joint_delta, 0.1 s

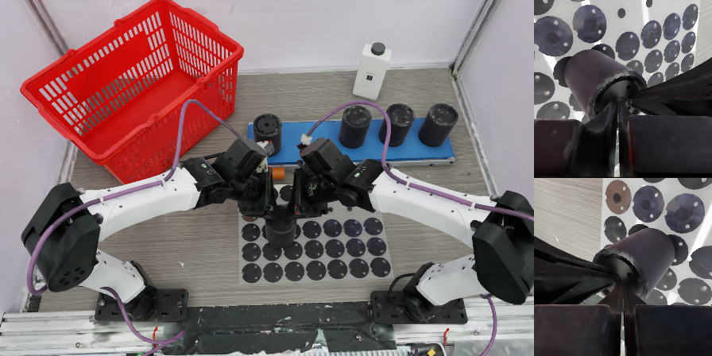R joints 47 79 50 -25 -11 46, 183 -22 117, 25 55 -80, 17 -83 -53, 0. L joints -49 82 52 -24 10 -46, 185 7 117, 25 -56 -79, -17 -83 53, 0. Camera -201 4 945, 50 3 -87, 1 -100 -2

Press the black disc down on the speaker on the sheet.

R499487506508495498500 L501486506506508501500
